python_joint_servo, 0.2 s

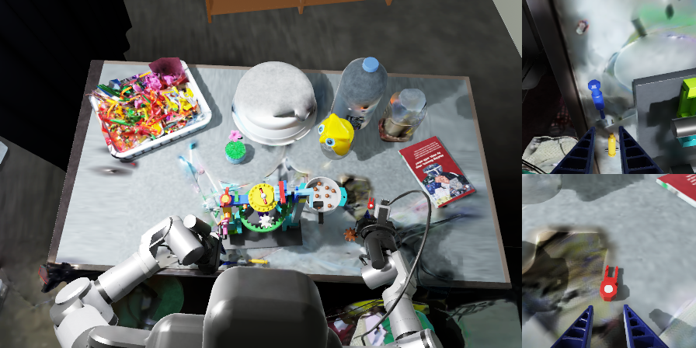R joints -15 -35 19 -65 0 12 -47, 492 -386 35, 83 -6 -56, -7 -100 1, 29. L joints -27 38 -42 -100 50 71 -43, 307 97 58, 6 -27 -96, 100 -4 7, 24. Camera 39 -12 1326, 40 0 -91, 5 -100 2
right.servo_j([-0.266, -0.603, 0.339, -1.130, -0.008, 0.209, -0.827])
right.gripper.move(0.029)
left.servo_j([-0.470, 0.670, -0.730, -1.746, 0.865, 1.232, -0.753])
left.gripper.move(0.024)

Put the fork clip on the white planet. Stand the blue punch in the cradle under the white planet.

left.servo_j([-0.462, 0.648, -0.727, -1.717, 0.859, 1.231, -0.790])
